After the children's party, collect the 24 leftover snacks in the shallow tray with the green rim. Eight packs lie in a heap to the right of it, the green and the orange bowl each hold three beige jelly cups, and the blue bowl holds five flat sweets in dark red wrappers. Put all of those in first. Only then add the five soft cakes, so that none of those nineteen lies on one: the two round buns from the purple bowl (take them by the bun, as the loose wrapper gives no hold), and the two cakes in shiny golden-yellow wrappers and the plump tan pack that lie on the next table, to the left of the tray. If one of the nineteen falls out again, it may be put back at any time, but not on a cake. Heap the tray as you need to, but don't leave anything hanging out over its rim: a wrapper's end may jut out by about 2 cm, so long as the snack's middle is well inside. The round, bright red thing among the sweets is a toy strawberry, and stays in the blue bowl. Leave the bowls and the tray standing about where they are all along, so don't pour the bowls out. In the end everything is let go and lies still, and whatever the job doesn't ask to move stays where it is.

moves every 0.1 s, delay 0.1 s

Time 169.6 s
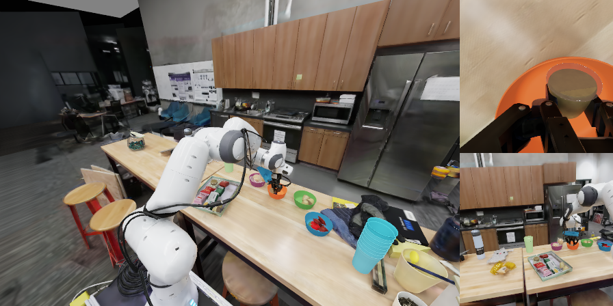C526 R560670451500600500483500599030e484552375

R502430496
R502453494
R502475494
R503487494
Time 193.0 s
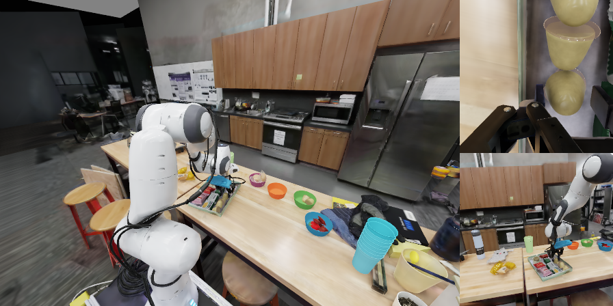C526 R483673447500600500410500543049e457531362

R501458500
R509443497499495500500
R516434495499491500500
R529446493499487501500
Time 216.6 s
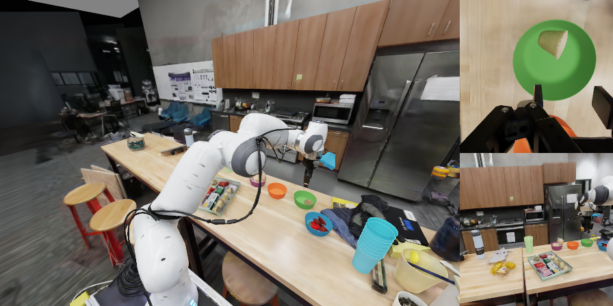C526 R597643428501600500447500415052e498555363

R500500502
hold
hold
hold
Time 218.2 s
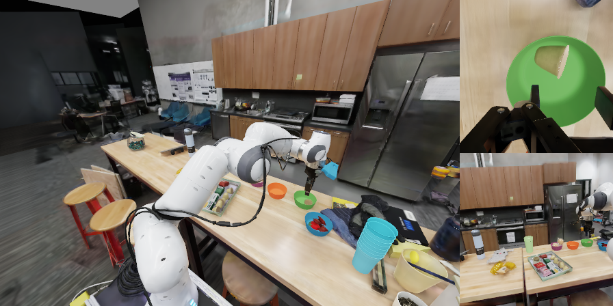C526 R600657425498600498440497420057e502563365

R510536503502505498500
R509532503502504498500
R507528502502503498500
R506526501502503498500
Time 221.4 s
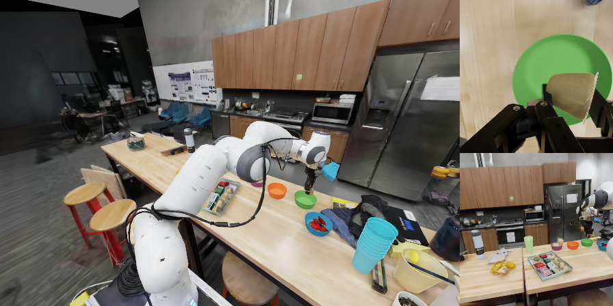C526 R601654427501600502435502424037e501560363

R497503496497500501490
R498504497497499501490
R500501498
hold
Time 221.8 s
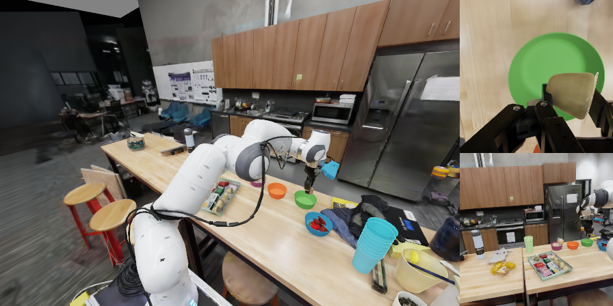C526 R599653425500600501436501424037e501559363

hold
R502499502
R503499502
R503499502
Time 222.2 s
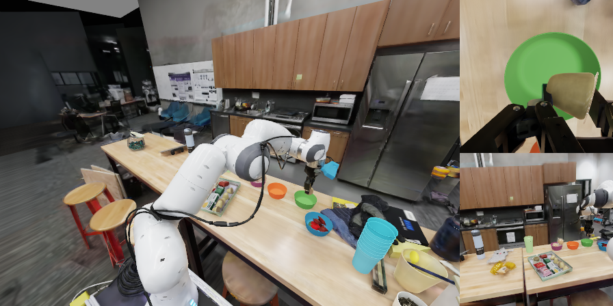C526 R599653425500600500436500423037e501559363

R503500501
R503502501
R503502500
R502502500
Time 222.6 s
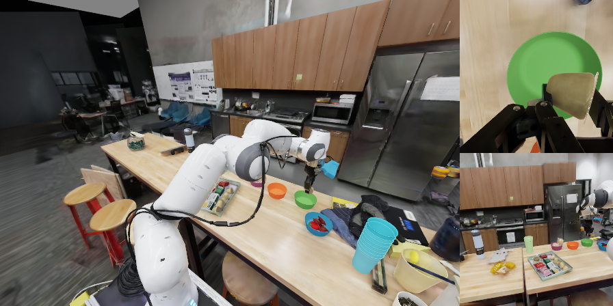C526 R599653426500600500436500423037e501560363

hold
hold
hold
hold
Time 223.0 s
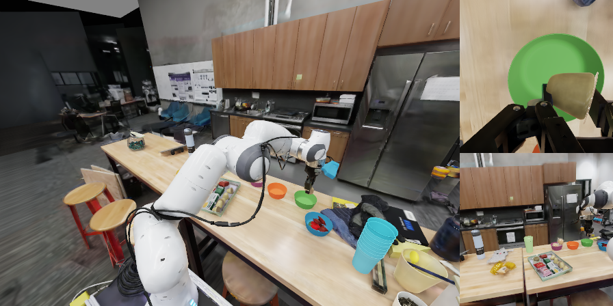C526 R600653426500600500436500423037e501560364

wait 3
R485500505500505500490
R472500511500510500490
R459500516500513500490
R451498517501515500490
R448496516501516499490
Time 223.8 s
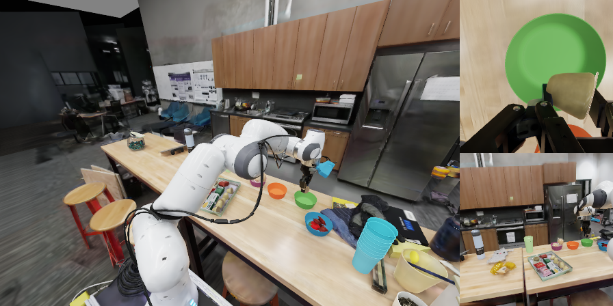C526 R592654431499600498428498430037e498558365

R448496513502516499490
R448496511502517499490
R448496510502517499490
R448497510502517499490
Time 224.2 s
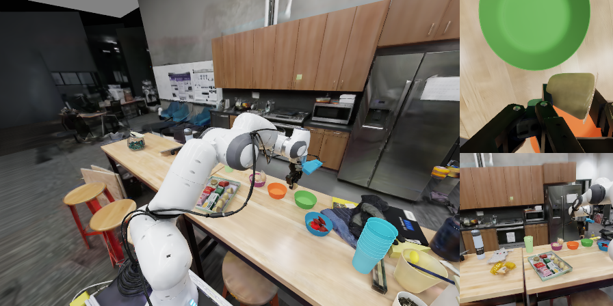C526 R579654438499600498418498443037e491552367

R447497510502517499490
R447497511503517499490
R448497511503517499490
R448497511503517499490
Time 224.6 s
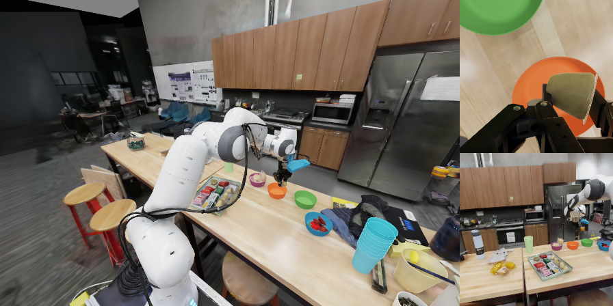C526 R567654443499600498411498455037e485548368

R449497511503517499490
R449497511503516499490
R449497511503516500490
R449497511502517500490
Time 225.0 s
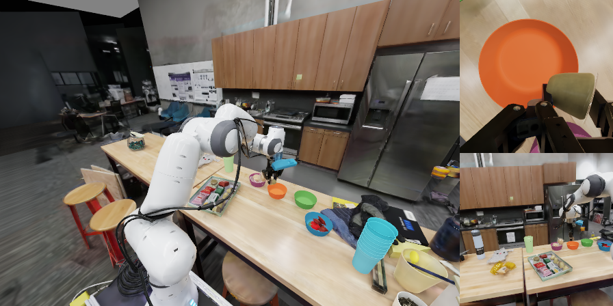C526 R551654450499600498404499471037e478543369

R450497511502517499490
R451497512503517499490
R451498512503517499490
R452498511503517499490
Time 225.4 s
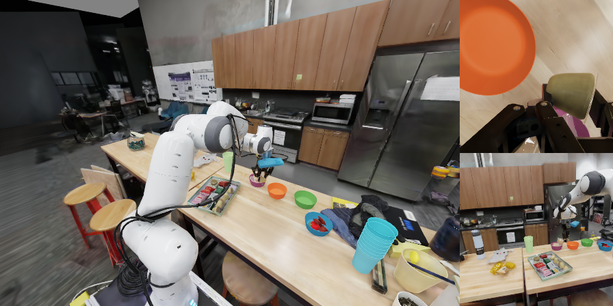C526 R539654456499600498401499486037e474541369

R452498511503517499490
R452497511503516499490
R452497511502516499490
R452497511502516499490
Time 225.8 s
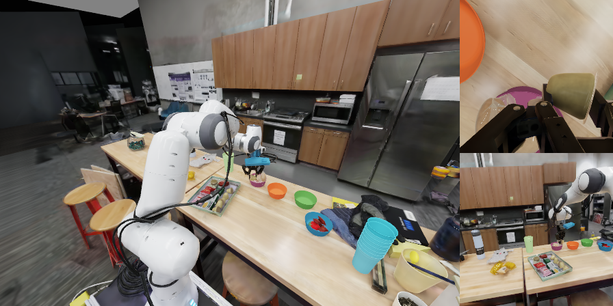C526 R525654462499600498400499502037e469539370

R452497511502517499490
R453498511502516499490
R455502511502516499490
R456507511503516499490
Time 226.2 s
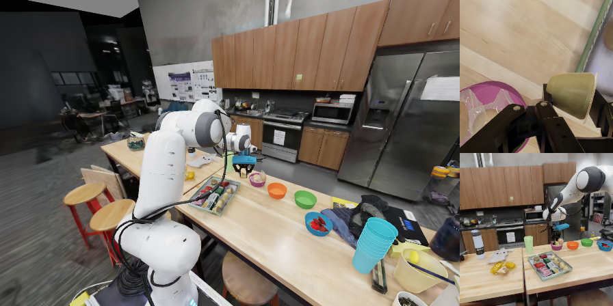C526 R510654468499600498402499520037e464539372

R457510511503516499490
R465522508502516499490
R472533505502515499490
R480542504502513499490
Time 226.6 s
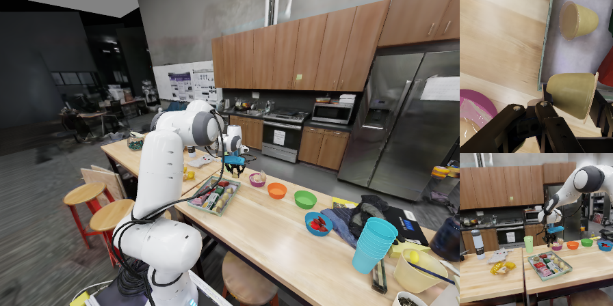C526 R499657472499600498406500533037e460539373

R489543501502509499490
R495540500502505499490
R498533499502503500490
R499528499
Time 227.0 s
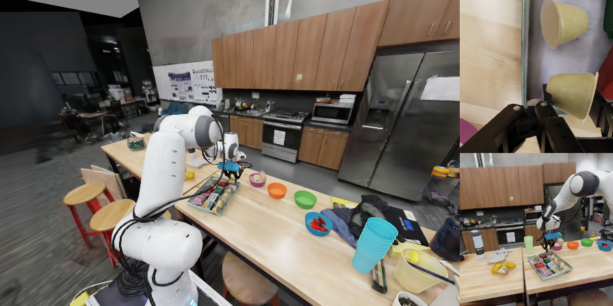C526 R496668473500600498409501541037e460543378

R499521499
R498517499
R498511499502501500514
R498507500502501500510
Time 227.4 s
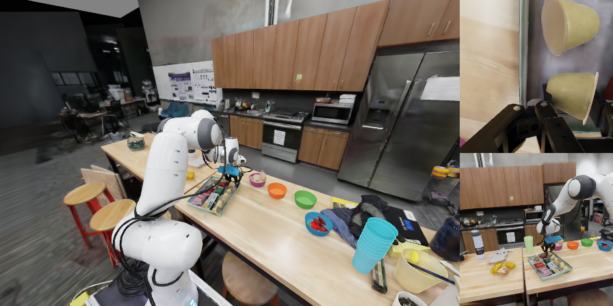C526 R496675473500600498409501542037e461545380

R498503500502501500510
R498502500502501500505
R498502500
R498502500
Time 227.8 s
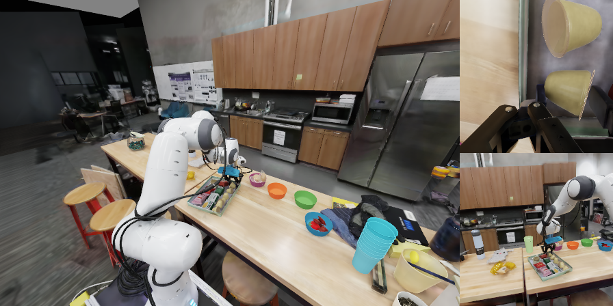C526 R496676473500600498409501542047e461546381

R498502499
R498502498
R497501498
R497500498
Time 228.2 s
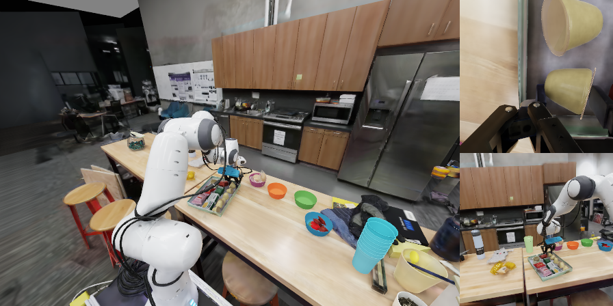C526 R496676473501600499409501542047e461546381

R498499499
R498476499
R498453500
R504435494
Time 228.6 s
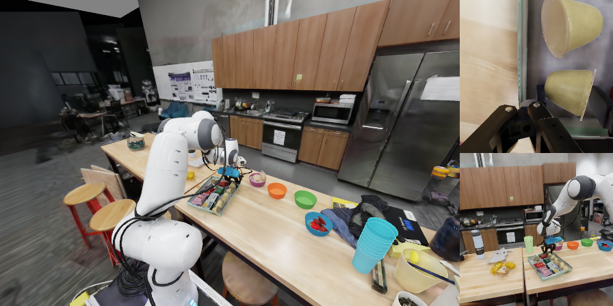C526 R496675474501600500409501542047e461545380

R509424487
R519436477
R529452469
R534468464
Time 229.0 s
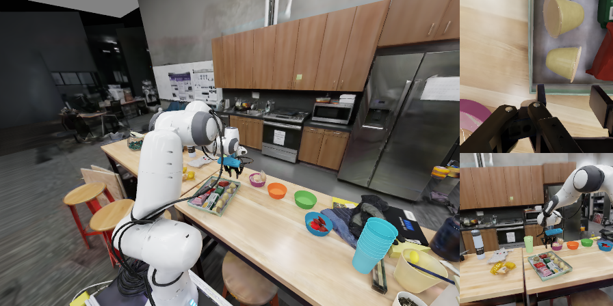C526 R500654472501600502410500544047e460537371

R536482461498498501500
R536488461498498501500
R535491461498497501500
R535491462498497501500
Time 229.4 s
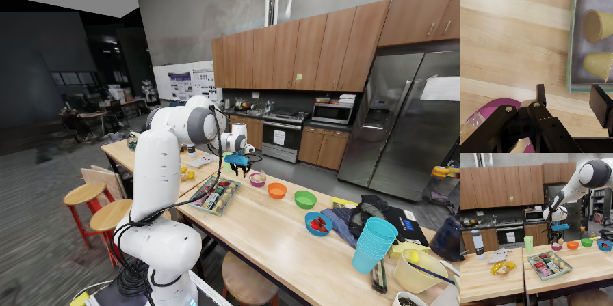C526 R511651462501600501411501545047e461534366

R535490463498497502500
R535489464499497502500
R535489464499497502504
R535489463499497502500
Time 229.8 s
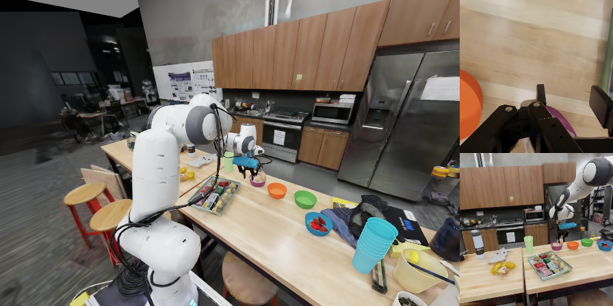C526 R522649454501600501411501545047e463533362

R533489463499497502500
R533489464499497502500
R533488464499498502500
R533488465499498502500
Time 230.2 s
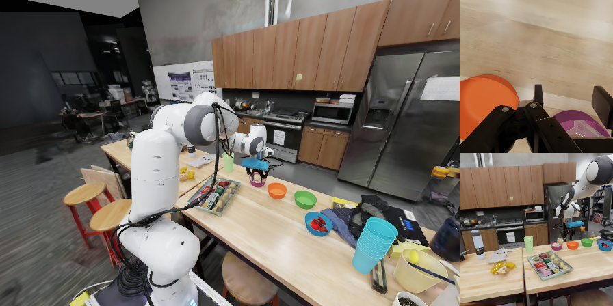C526 R533648445502600501410501545051e465531359

R534488465499497502500
R534489465499497502500
R534489465499497502500
R534489466499497502500
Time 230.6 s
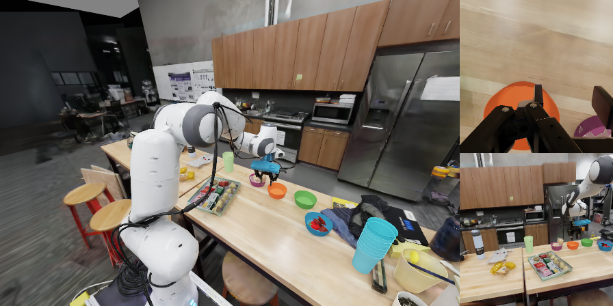C526 R546646434502600501411501545051e468531356

R535488467499497502500
R535488468499497502500
R536487469499497502500
R537487470499497502500
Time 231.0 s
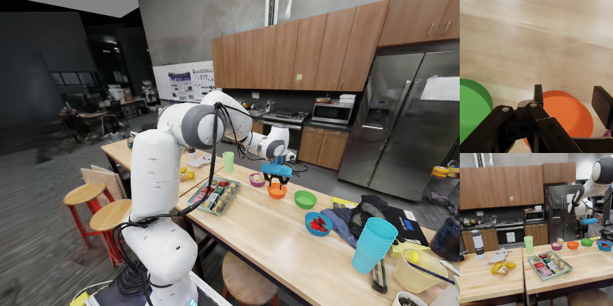C526 R555645425502600501411502545051e470531354

R538488471499497503500
R540489471499497503506
R541490472499497502506
R542492473499497502500
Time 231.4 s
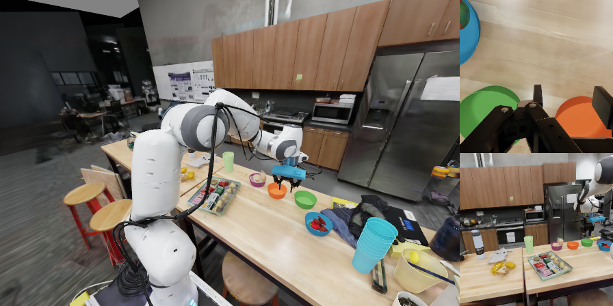C526 R565641415502600501411501545055e472531352

R542494473499497502500
R543494473498497502500
R543494473498497502500
R544495473499497502500
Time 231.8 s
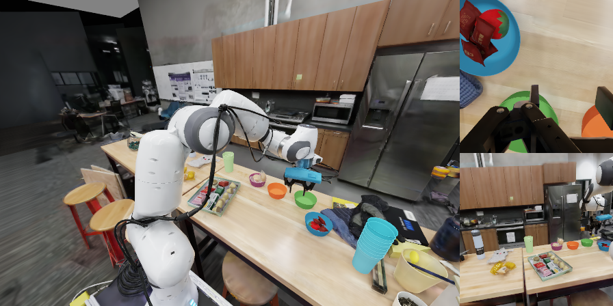C526 R577639404502600501411502545057e477533351

R543496474499497503500
R541497475499497503500
R533497482499497502500
R528502486499497502500
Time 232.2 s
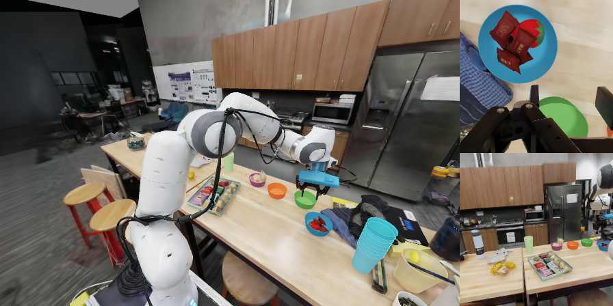C526 R588638396502600501411501545057e481535351

R523505490499497502500
R520507491499497502500
R519507491499497502500
R517506492499497502500
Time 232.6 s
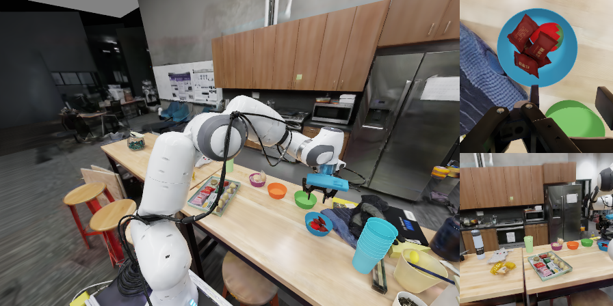C526 R592641393502600501411501545057e485537352

R516504493499497502500
R514503494499497502500
R514503494499497502500
R513503494500497502500
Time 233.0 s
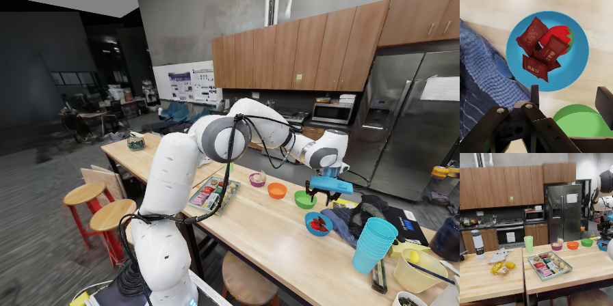C526 R595642391502600500410501545057e487539352

R512502495500497502500
R510501496500498502500
R508500498499498502500
R507499499499497502500
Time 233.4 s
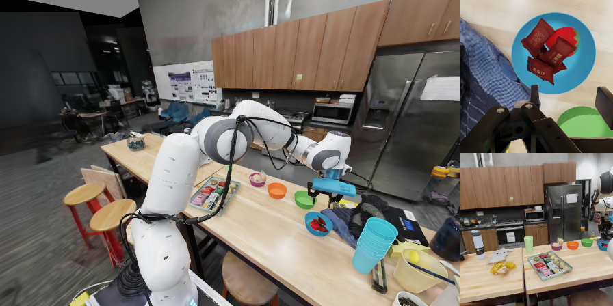C526 R596643390502600501411501545057e488540352

R506498499499497502500
R506498499499497502500
R505499499
R504500499
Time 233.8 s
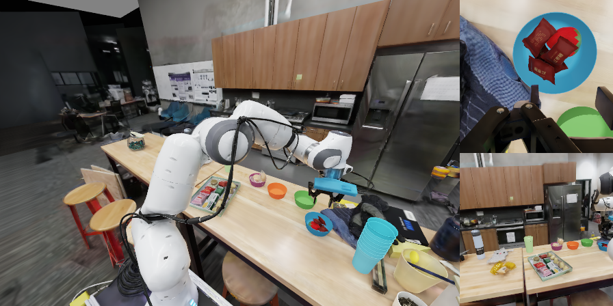C526 R597643390500600500410500543057e489541353

R503500499
hold
hold
hold
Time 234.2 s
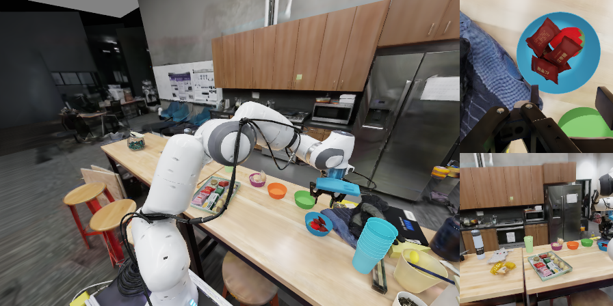C526 R598643390500600500409500542057e490542353

hold
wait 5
R495504497500508500494
R493508494500516500494
R491513492500523500487
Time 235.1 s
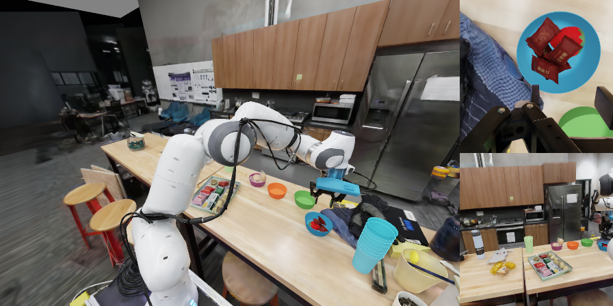C526 R598643389499600500411499547051e490542353

R490517492500527499492
R491519495500528498489
R493520498500528498500
R494520500500528498500
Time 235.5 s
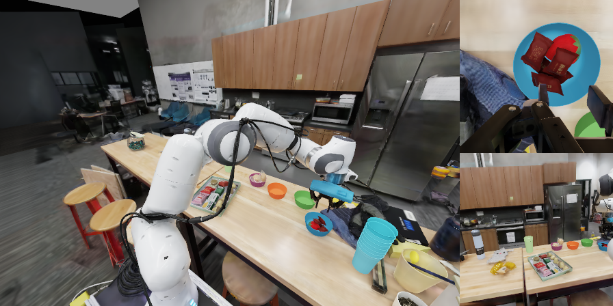C526 R596647387498600500424498565041e490542353

R497521501499529497500
R499531501499523497500
R500541501499517497500
R500539500499511498500
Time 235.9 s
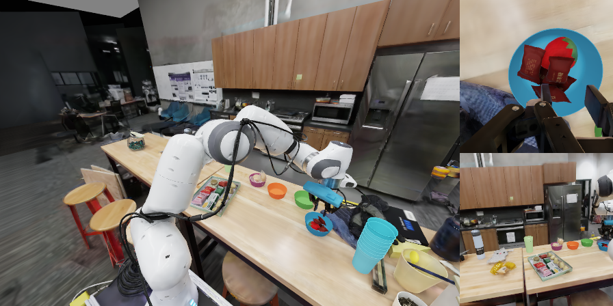C526 R595653387498600501442498582039e490543355

R501537500499507498500
R502533500499504497500
R502527501500503497500
R501522502500503497500
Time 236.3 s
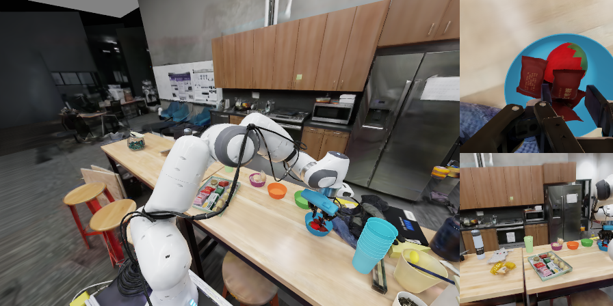C526 R595665386498600500447499585039e493547357

R500515503500502498500
R500509503
R500505504
R500503504500501497500
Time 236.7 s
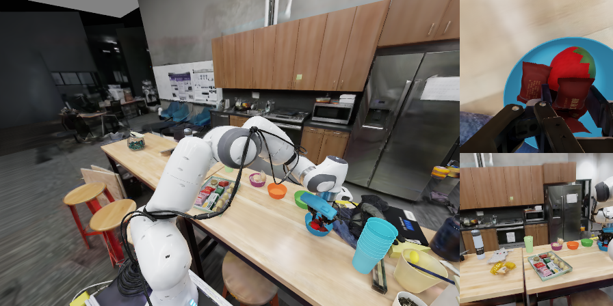C526 R595668386498600500448499585039e494548358

R500503504500501497500
R499503503
R498502501500501499461
R498501500500501500461
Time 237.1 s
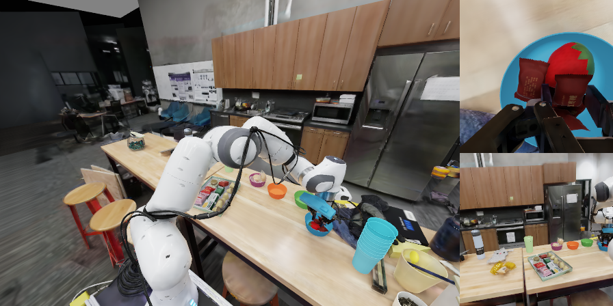C526 R595669387500600500448500585037e494548359

R499499499500501500463
R499499498500500500473
R499499498500500500476
R499499498500500500476
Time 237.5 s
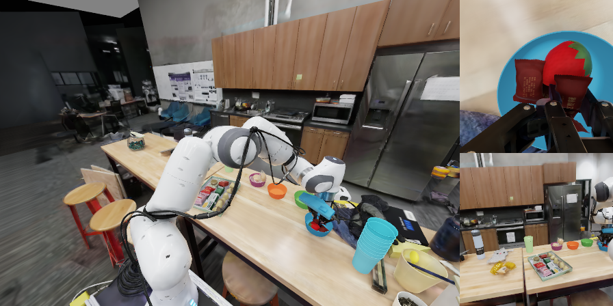C526 R595669387500600500449500586024e494548359

R498499498500500500476
R498499498
R498499499
R499499499
hold
R499492499
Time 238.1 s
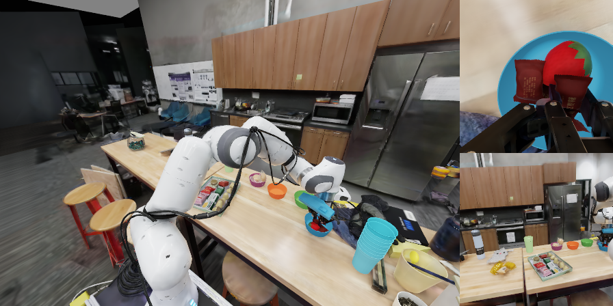C526 R595669387500600500449500586024e493548358

R499485499
R499471498
R498460498
R496452497
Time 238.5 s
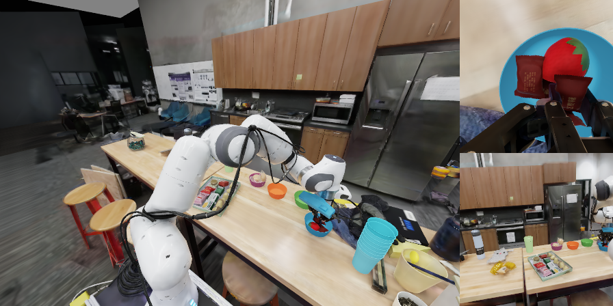C526 R595665387501600501449500586024e492546357

R496449496
R496463496
R496478497
R497492498498500502490
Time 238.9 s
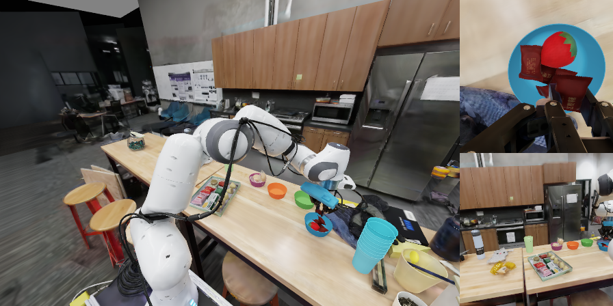C526 R595651387502600502449499586024e488541354

R498499498497500502490
R498501498497500502490
R499500499497500501490
hold
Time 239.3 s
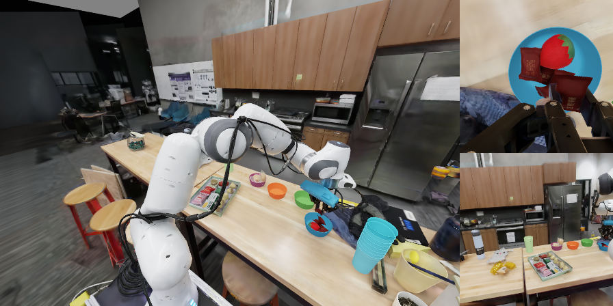C526 R594651386501600501449499586024e488540354

R502500500
R503500500
R504500500
R504500500
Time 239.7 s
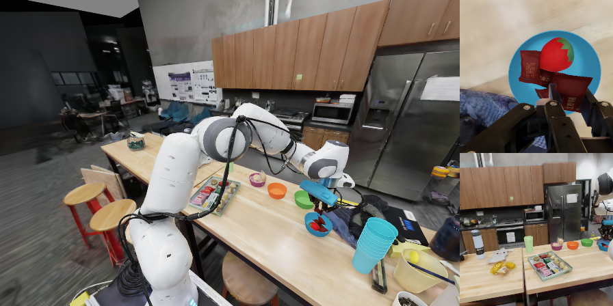C526 R594651386500600500449500586024e487540354

R504500501
R503501501
R502501501
hold
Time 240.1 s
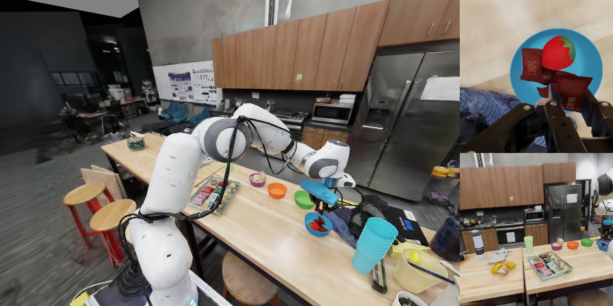C526 R594651386500600500449500586024e488541354

hold
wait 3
R488500509501498501490
R476500518501497501490
R466499525501495500490
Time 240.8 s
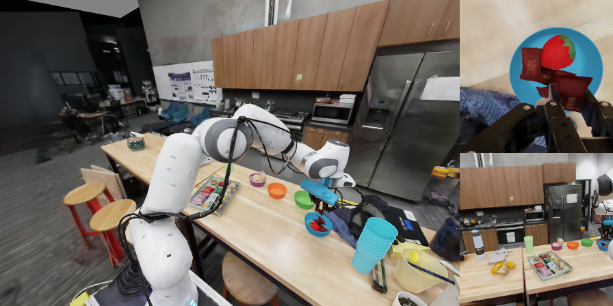C526 R594651387500600499448501586024e487541355

R457499530501495500490
R453497530501494500490
R453496527502495499490
R454496526502495498490
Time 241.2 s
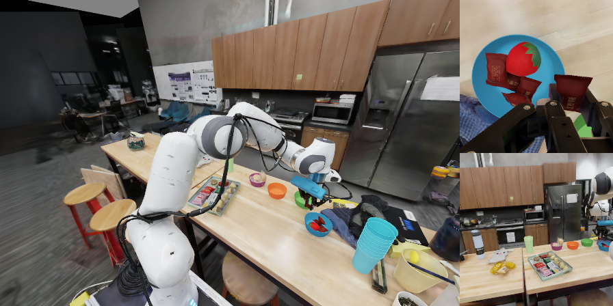C526 R585652397498600498444501583024e484539357

R454496525502495498490
R454497525503495498490
R454497526503494498490
R454497526503494498490
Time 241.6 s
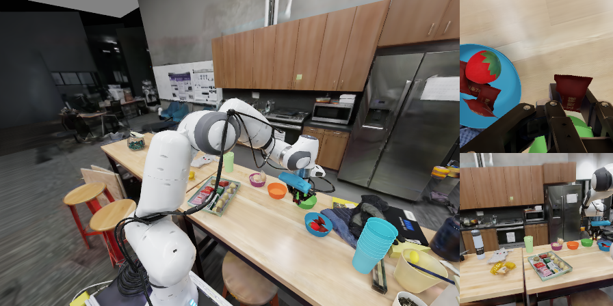C526 R574652406498600498440501580024e479536357

R455497524503494498490
R455497525503495498490
R454497525503495498490
R456497524503495498490
